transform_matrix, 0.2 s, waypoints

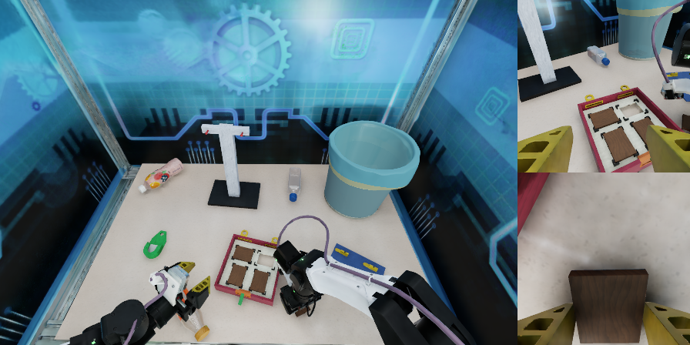R 191 -165 14, 0 0 -100, 44 -90 0, 45. L 199 100 192, 80 -56 -18, -58 -82 -1, 52. Camera -42 -63 807, 69 3 -72, 2 -100 -1
right matrix: 0.898 0.439 0.005 0.191 0.439 -0.898 0.003 -0.165 0.006 -0.001 -1.000 0.014; gripper: 0.045
left matrix: 0.145 -0.575 0.805 0.199 -0.110 -0.818 -0.565 0.100 0.983 -0.006 -0.182 0.192; gripper: 0.052

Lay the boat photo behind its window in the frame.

right matrix: 0.899 0.438 0.009 0.198 0.438 -0.899 0.000 -0.161 0.008 0.004 -1.000 0.059; gripper: 0.000
left matrix: 0.145 -0.575 0.805 0.199 -0.109 -0.818 -0.565 0.100 0.983 -0.006 -0.182 0.191; gripper: 0.051
